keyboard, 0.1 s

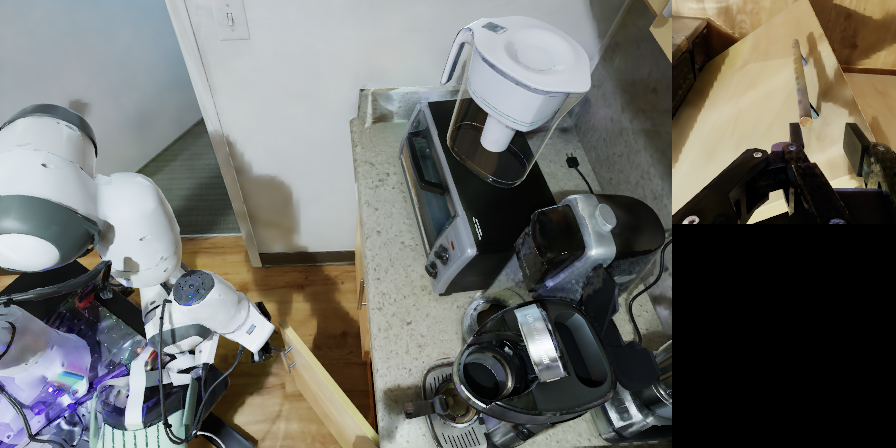R -147 1063 349, 29 96 3, -11 0 99, 36. Camera 937, 0 84 54, 100 0 0

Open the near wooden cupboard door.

> a3 r22 w2 x1
